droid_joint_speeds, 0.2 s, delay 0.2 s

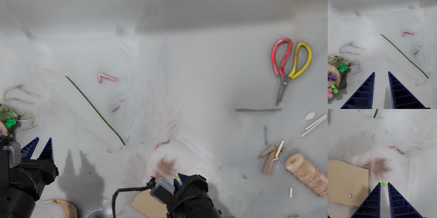R joints -46 -40 49 -123 -49 91 -70, 308 -60 67, 18 25 -95, 82 -57 1, 17. L joints -21 52 -10 -126 38 87 54, 430 265 142, 57 -4 -82, -7 -100 0, 29. Camera 571 -5 762, -11 -2 -99, 0 -100 2

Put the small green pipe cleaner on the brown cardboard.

[0.20, 0.02, 0.33, 0.05, 0.36, -0.27, -0.20, 1.00, 0.00, 0.00, 0.00, 0.00, 0.00, 0.00, 0.00, 0.71]
